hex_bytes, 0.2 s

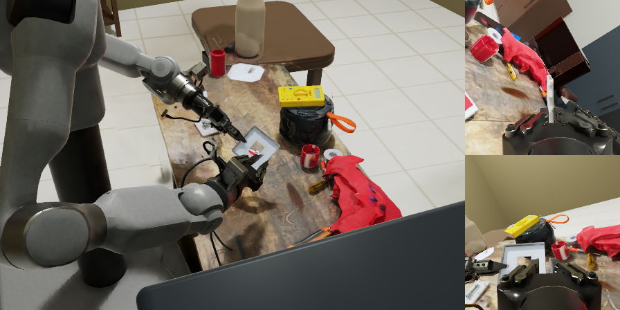R 80 767 954, 49 24 84, 75 38 -55, 17. L 31 767 1027, 74 33 -58, -10 -81 -58, 8. Camera 908, 0 62 78, 100 0 0

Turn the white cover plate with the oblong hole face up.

8957F070F800800800CB78007FC7FF8087FC9C0FFF
